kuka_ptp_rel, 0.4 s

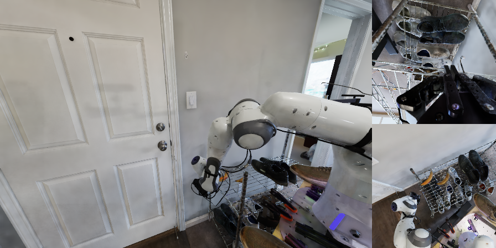R joints 42 72 -25 -100 6 149 123, 511 53 -197, -12 -48 -87, 99 -15 -5, 6. Camera 52 611 516, 80 -54 -27, -57 -82 -4

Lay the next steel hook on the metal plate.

PTP_REL {A1 -24.10, A2 -15.34, A3 14.34, A4 -15.01, A5 -5.54, A6 10.63, A7 -32.26}
GRIP(0.2)
